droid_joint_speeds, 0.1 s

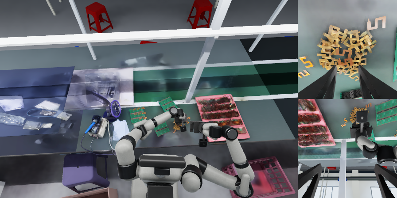R joints 51 82 114 -138 24 -67 -92, 277 -243 338, 54 1 -84, -3 100 -1, 89. L joints -33 -12 -55 -66 -67 -25 -86, 422 -174 38, 5 3 -100, -15 99 2, 36. Camera -115 40 1259, 52 3 -85, 5 -100 -1

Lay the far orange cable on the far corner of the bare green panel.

[0.00, 0.00, 0.00, 0.00, 0.00, 0.00, 0.00, 0.01, -0.04, 0.03, -0.05, -0.01, 0.07, 0.04, 0.04, 0.59]
